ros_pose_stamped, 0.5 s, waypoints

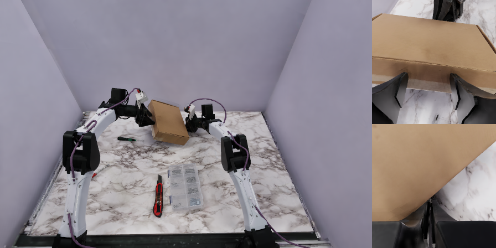R 625 -68 19, 42 80 -43, 88 -47 0, 0. L 579 108 143, 28 -89 -35, -94 -33 7, 60. Camera -126 -44 816, 70 -3 -71, -2 -100 2
right_pose: {position: {x: 0.6250, y: -0.0684, z: 0.0186}, orientation: {x: -0.724, y: -0.436, z: -0.457, w: 0.276}}
right_gripper: {position: 0.0000}
left_pose: {position: {x: 0.5788, y: 0.1080, z: 0.1428}, orientation: {x: 0.683, y: -0.459, z: 0.445, w: 0.353}}
left_gripper: {position: 0.0600}

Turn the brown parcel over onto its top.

right_pose: {position: {x: 0.6288, y: -0.0838, z: 0.0186}, orientation: {x: -0.725, y: -0.435, z: -0.457, w: 0.275}}
left_pose: {position: {x: 0.5835, y: 0.0586, z: 0.1683}, orientation: {x: 0.667, y: -0.475, z: 0.448, w: 0.358}}
left_gripper: {position: 0.0602}
